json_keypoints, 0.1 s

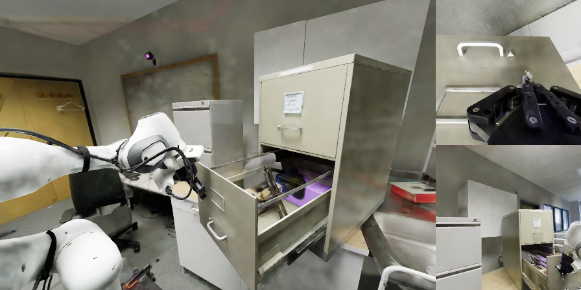R 327 -141 309, 38 -18 -91, 43 90 0, 0. Camera -86 -492 638, 81 53 -24, 54 -84 -5
{"arm": {"points": [281.7, -119.4, 418.0, 322.6, -150.4, 309.1, 331.4, -132.0, 309.1]}}

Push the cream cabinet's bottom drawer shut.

{"arm": {"points": [329.9, -142.7, 414.7, 373.4, -174.1, 306.9, 381.9, -156.0, 307.0]}}
